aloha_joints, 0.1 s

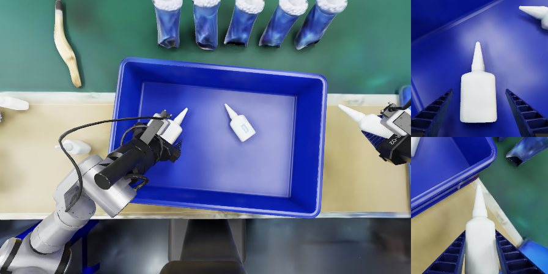R joints 4 -76 -25 -115 -80 80 -128, 363 -424 195, 42 15 -89, 77 -58 27, 45. L joints -14 40 -26 -129 30 74 77, 359 109 48, 48 -36 -80, -59 -80 0, 89. Camera 300 -1 700, 6 -1 -100, 0 -100 1
[-0.236, 0.689, -0.456, -2.244, 0.524, 1.288, 1.351, 0.86, 0.068, -1.327, -0.429, -2.008, -1.405, 1.404, -2.234, 0.44]

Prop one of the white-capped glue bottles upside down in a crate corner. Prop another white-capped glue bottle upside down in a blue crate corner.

[-0.228, 0.670, -0.480, -2.185, 0.499, 1.236, 1.372, 0.85, 0.068, -1.327, -0.429, -2.008, -1.405, 1.404, -2.234, 0.00]
